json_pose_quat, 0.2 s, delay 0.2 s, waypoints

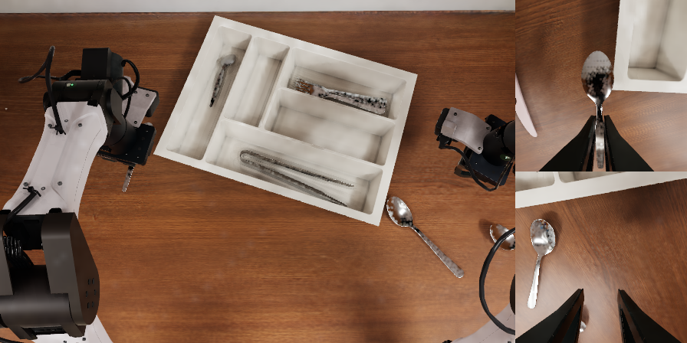R 359 -336 109, 11 14 -98, 87 -50 3, 35. L 392 242 94, 11 -7 -99, -29 -96 4, 10. Camera 59 51 903, 34 -3 -94, -2 -100 2
{"right": {"position": [0.359, -0.336, 0.109], "rotation": [0.032, -0.861, -0.501, -0.083], "gripper": 0.035}, "left": {"position": [0.392, 0.242, 0.094], "rotation": [0.027, 0.987, -0.145, 0.062], "gripper": 0.010}}

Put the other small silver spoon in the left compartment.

{"right": {"position": [0.254, -0.437, 0.105], "rotation": [0.010, -0.869, -0.492, -0.041], "gripper": 0.038}, "left": {"position": [0.481, 0.150, 0.099], "rotation": [0.015, 0.983, -0.166, 0.077], "gripper": 0.000}}
